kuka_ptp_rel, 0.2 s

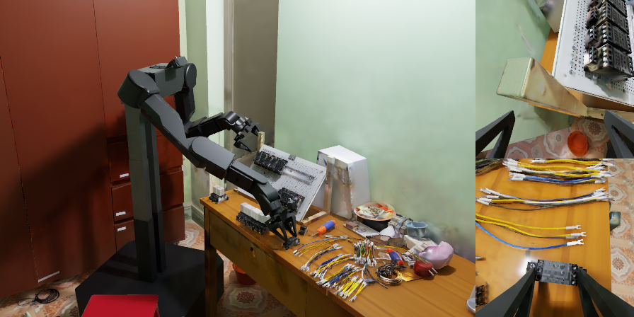R joints -54 7 52 -16 -65 -30 14, 669 -302 36, 62 -34 -71, -47 -88 2, 46. L joints -5 -19 -5 125 2 -14 -66, 373 216 205, 78 -3 -62, -35 -85 -39, 99. Camera 970 -1741 874, -31 89 -34, 94 33 0

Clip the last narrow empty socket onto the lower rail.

R: PTP_REL {A1 0.07, A2 -0.08, A3 -0.26, A4 0.18, A5 -0.19, A6 0.32, A7 -0.55}
R: GRIP(31.2)
